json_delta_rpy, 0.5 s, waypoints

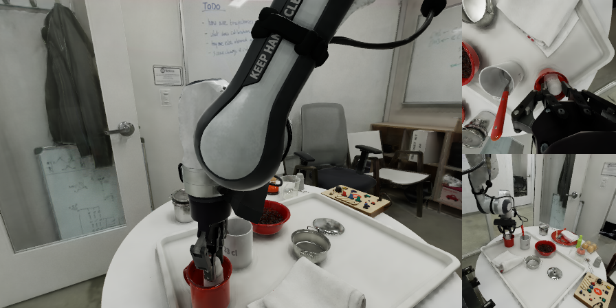R 540 312 100, -1 0 -100, -71 70 1, 37. Camera 225 436 415, 85 -46 -25, -48 -88 -3

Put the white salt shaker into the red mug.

{"arm": {"position": {"x": 10.2, "y": 3.9, "z": -27.3}, "rotation": {"roll": -0.3, "pitch": -0.8, "yaw": -0.6}, "grip": 0.00}}
